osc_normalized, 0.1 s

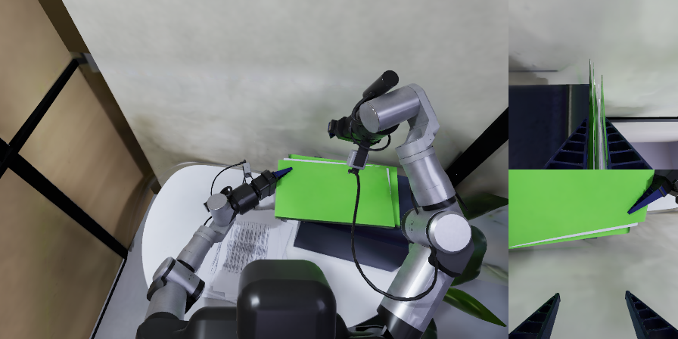R 548 -231 495, 29 12 -95, 16 97 17, 69. L 577 -98 266, 60 -80 0, 0 0 100, 15. Camera -12 19 1306, 50 0 -87, 0 -100 -1

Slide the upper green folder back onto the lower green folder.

[0.000, 0.000, 0.000, 0.000, 0.000, 0.000, -0.35, 0.000, 0.000, 0.000, 0.000, 0.000, 0.000, 1.00]
